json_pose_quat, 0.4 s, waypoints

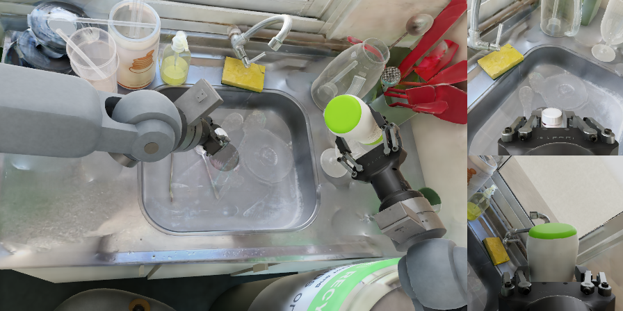R 536 -230 401, 86 40 -32, 48 -43 76, 66. L 499 -30 239, 46 -43 -77, -62 -79 7, 30. Camera 137 48 988, 39 -14 -91, 25 -93 25
{"right": {"position": [0.536, -0.230, 0.401], "rotation": [0.144, 0.629, 0.515, 0.565], "gripper": 0.066}, "left": {"position": [0.499, -0.030, 0.239], "rotation": [0.140, 0.894, -0.297, 0.305], "gripper": 0.030}}

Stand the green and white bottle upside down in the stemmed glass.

{"right": {"position": [0.568, -0.266, 0.421], "rotation": [0.023, 0.725, 0.358, 0.589], "gripper": 0.050}, "left": {"position": [0.480, -0.018, 0.159], "rotation": [0.113, 0.897, -0.329, 0.274], "gripper": 0.017}}
